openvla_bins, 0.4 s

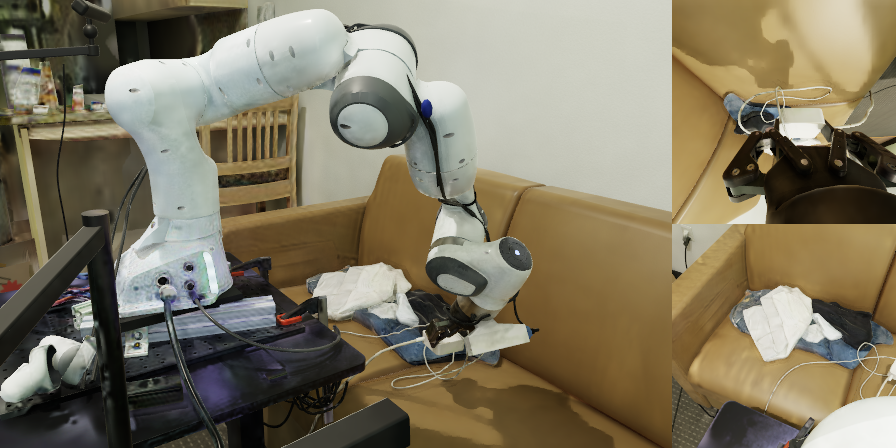R 250 262 1226, -20 62 76, -94 10 -34, 72. Camera 752, 0 -95 -30

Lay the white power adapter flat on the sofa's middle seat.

141 153 103 128 130 129 90
